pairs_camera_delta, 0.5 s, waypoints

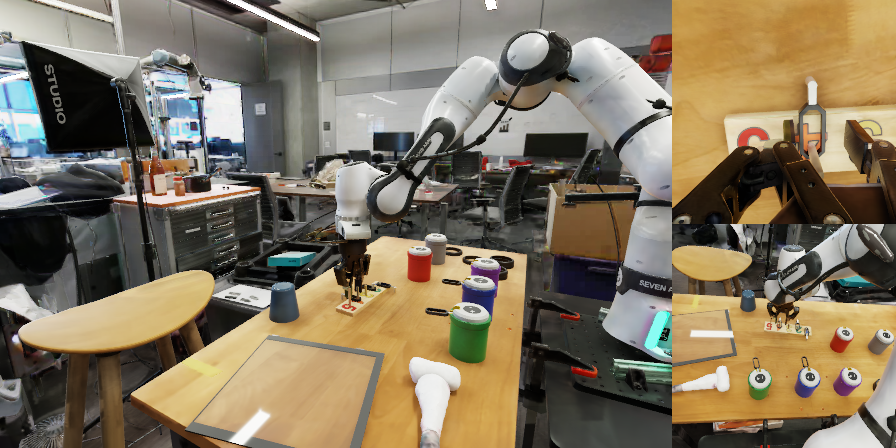R 48 183 933, 2 97 24, 62 -20 75, 36. Camera 426, -1 -97 -23

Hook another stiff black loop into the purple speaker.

position x=-6 y=+6 z=+1 rotation rx=-0.6 ry=+0.0 rz=+0.9 grip=+1
